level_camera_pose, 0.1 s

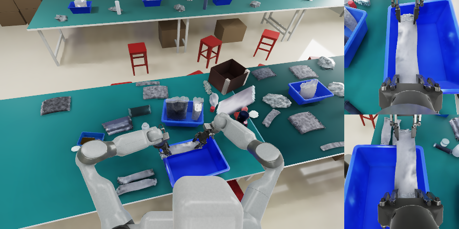R 179 1134 639, -46 88 -8, -29 -7 96, 44. L 15 1136 591, 36 92 17, 28 7 -96, 44. Camera 1345, 2 78 63, 100 -2 0
R545784410454588492471493596044 L504784398536592517528507404044

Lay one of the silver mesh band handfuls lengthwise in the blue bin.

R552788414454588493471492595000 L510787402535592519529508405000
